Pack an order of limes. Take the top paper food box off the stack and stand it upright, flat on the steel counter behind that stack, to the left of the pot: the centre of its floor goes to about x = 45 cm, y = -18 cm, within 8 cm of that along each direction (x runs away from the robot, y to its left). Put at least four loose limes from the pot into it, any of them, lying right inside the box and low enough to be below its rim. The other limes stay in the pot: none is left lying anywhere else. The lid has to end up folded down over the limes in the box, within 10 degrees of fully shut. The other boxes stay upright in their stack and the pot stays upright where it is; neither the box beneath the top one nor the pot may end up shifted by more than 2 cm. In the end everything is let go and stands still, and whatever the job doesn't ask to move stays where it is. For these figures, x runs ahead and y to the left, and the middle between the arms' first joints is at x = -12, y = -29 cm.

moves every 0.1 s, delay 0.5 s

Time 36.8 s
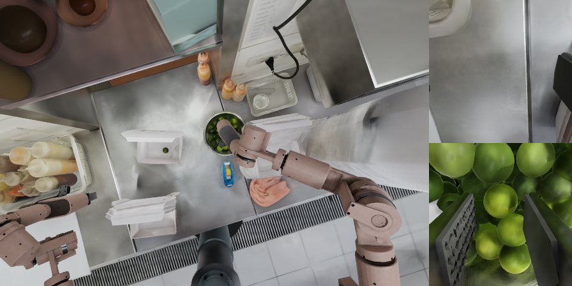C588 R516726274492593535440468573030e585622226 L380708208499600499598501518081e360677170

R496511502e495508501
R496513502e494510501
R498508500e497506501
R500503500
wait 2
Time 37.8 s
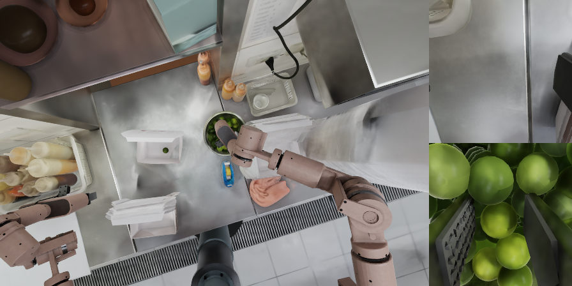C588 R515730274492593535440467573030e583625226 L380708208499600499598501518081e360677170

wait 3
R499500500500500500481
R500500500500500500481
R500500500500500500490
R500499500500500500491
R499499500500500500491
R501495498
R503489495
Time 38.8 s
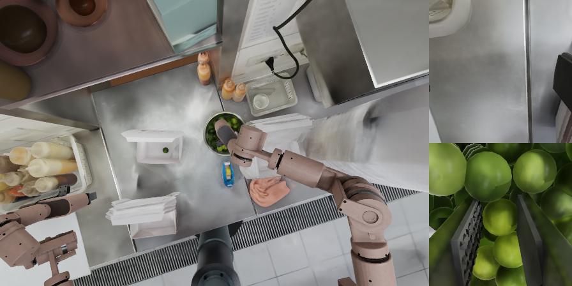C588 R515730274492593535440467573021e583625226 L380708208499600499598501518081e360677170

R503489495
R502493499
R501498500
hold
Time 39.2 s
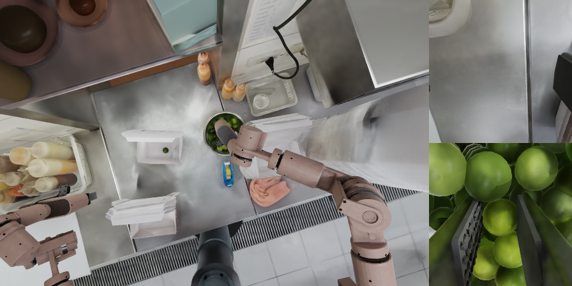C588 R515730274492593535440467573021e583625226 L380708208499600499598501518081e360677170

hold
R495484490503491496490e496486496
R490453469509470485490e486456484
R493432456514456475490e479434471
